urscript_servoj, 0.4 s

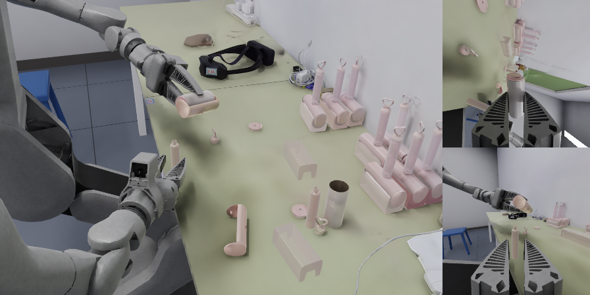R joints -96 -67 -55 -103 28 38 6, 310 -20 67, 50 85 -18, 86 -50 1, 41. L joints 101 65 15 -99 -143 51 -10, 391 79 166, 37 -91 -17, 32 -5 95, 41. Camera 161 -839 677, 26 78 -57, 95 -31 0
servoj([-1.6823, -1.1649, -0.9660, -1.7965, 0.4899, 0.6718, 0.0983]) # right
rq_move(168) # right
servoj([1.7542, 1.1373, 0.2596, -1.7290, -2.4932, 0.8890, -0.1743]) # left
rq_move(168) # left

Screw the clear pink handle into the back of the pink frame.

servoj([-1.6915, -1.1623, -0.9741, -1.7914, 0.4963, 0.6742, 0.0933]) # right
rq_move(165) # right
servoj([1.7565, 1.1314, 0.2640, -1.7364, -2.4968, 0.8828, -0.1699]) # left
rq_move(202) # left
